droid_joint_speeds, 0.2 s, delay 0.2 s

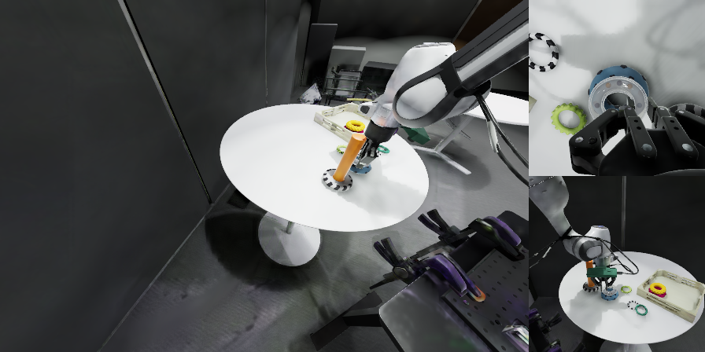R joints -3 25 2 -131 -1 156 -41, 530 -6 46, 0 0 -100, -67 74 0, 24. Camera 278 509 437, 63 -29 -72, -42 -91 1

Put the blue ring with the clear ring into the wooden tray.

[0.01, 0.09, 0.00, -0.01, -0.01, 0.10, 0.01, 0.42]
